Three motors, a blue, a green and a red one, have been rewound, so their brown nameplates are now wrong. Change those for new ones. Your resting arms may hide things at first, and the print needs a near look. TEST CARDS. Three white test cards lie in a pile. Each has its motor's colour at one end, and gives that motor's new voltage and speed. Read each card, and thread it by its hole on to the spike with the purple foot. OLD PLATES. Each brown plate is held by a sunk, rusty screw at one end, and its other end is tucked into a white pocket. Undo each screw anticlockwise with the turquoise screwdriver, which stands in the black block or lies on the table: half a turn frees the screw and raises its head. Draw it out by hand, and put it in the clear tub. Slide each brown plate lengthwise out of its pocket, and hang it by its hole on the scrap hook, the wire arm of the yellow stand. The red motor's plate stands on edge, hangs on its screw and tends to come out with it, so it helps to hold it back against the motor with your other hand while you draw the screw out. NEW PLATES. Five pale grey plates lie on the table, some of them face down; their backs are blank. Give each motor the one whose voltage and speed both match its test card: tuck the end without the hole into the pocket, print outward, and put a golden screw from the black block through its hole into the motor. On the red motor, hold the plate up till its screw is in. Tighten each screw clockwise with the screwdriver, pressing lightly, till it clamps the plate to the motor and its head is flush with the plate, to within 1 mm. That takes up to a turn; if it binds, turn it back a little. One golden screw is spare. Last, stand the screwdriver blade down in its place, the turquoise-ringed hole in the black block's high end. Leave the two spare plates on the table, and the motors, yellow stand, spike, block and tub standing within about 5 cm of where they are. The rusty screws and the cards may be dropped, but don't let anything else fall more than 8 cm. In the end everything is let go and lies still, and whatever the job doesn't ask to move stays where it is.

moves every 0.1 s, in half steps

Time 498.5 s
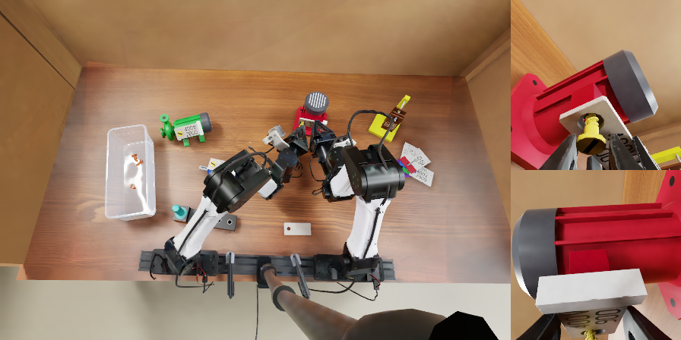C569 R548711375477509597498599490040 L536710372535506593546412489019

L504504496
L504504496
L504504496
L504504496
L504504498
L502504498
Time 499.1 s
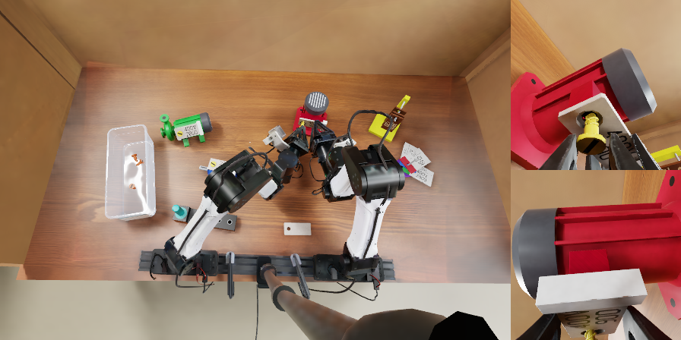C569 R548711375477509597498599490040 L536711372535506593545412488019

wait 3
L500500502
L500500504502500498500
L500500508504500498500
L502500510504500498500
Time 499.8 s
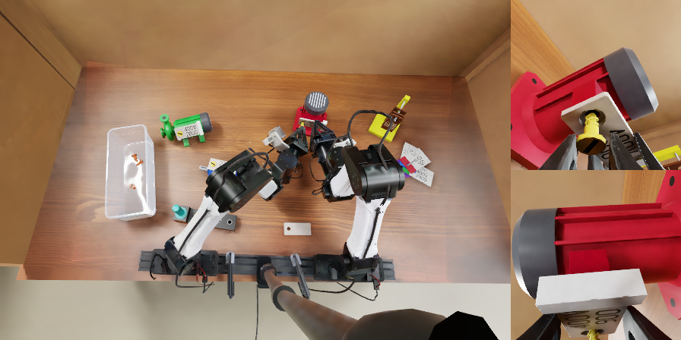C569 R548711375477509597498599490040 L536712372535505593545412488019

L503498512
L507490514504498496500
L505490514
L503490512
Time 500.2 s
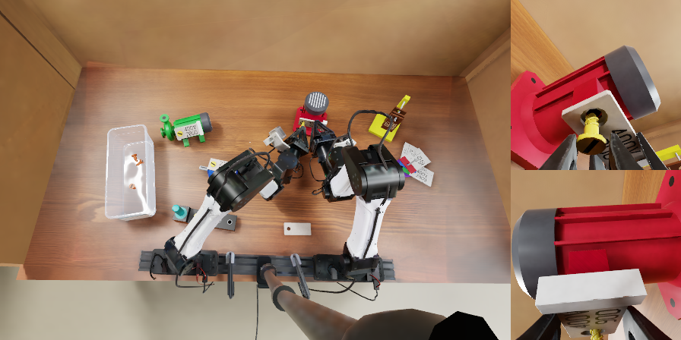C569 R548711375477509597498599490040 L537712372535504593545411487019

L500492510
L500492510
L500492510
L500492510
L502492510
L504492508
